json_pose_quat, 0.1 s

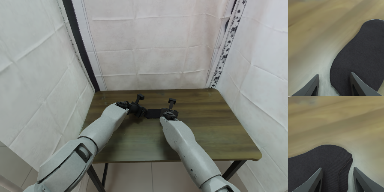R 812 -98 32, 80 -18 -57, -27 -96 -8, 44. L 842 67 28, 51 -63 -58, -74 -67 8, 44. Base. Camera 155 58 720, 77 1 -64, 1 -100 -1
{"right": {"position": [0.812, -0.098, 0.032], "rotation": [0.030, 0.876, -0.139, 0.460], "gripper": 0.044}, "left": {"position": [0.842, 0.067, 0.028], "rotation": [0.217, 0.819, -0.344, 0.404], "gripper": 0.044}, "base": [0.000, 0.000, 0.000]}

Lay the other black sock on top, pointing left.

{"right": {"gripper": 0.046}, "left": {"gripper": 0.046}}
